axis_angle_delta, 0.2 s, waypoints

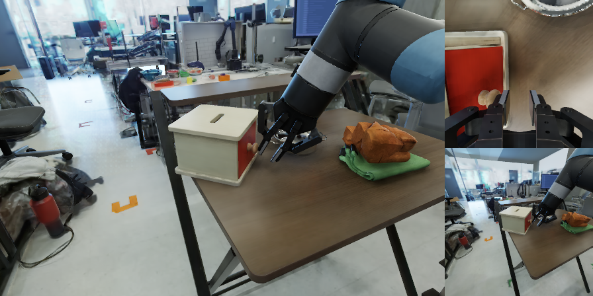R 653 222 55, 30 32 -90, -63 -65 -44, 22. Camera 276 464 286, 84 -31 -45, -36 -93 -3

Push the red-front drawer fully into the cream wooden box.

position: 0.1 0.3 0.1; rotation: -0.76 -0.49 0.41 0.2; gripper: 2.2
